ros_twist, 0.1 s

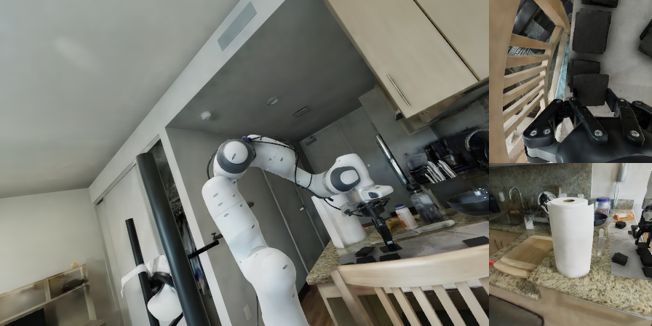R 447 -37 48, -4 2 -100, 74 68 -1, 49. Camera -203 -599 346, 41 89 22, 87 -31 -38

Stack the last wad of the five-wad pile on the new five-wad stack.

twist: {linear: {x: -0.036, y: 0.011, z: -0.016}, angular: {x: -0.01, y: -0.01, z: -0.10}}
gripper: {position: 0.038}
